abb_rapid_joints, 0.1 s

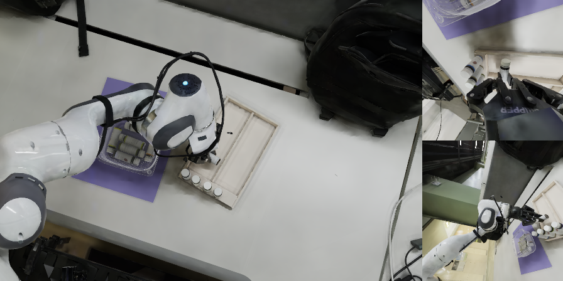R joints 40 59 -53 -108 39 127 71, 540 -153 63, -26 -22 -94, 94 -26 -20, 22. Camera 353 -221 1334, 18 6 -98, 29 -96 -1
MoveAbsJ [40.1,59.2,-52.7,-108.2,39.2,127.4,70.9], vmax, fine, tool0;
g_MoveTo 21.8;

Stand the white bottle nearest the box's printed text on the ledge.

MoveAbsJ [40.0,59.6,-52.7,-107.8,39.1,127.6,71.5], vmax, fine, tool0;
g_MoveTo 0.4;
